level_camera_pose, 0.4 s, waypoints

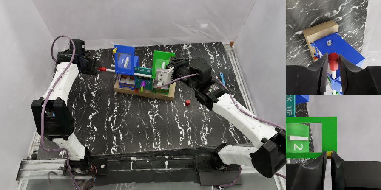R 100 638 549, -63 22 75, 7 -94 33, 9. L -241 769 615, 5 83 55, 17 -55 82, 18. Camera 967, -2 86 51, 100 3 0
R525660387437522575507406533009 L440692404505583555517445582018

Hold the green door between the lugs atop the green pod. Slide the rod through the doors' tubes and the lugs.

R525660387437522575507406533000 L444692403507583555517445582014
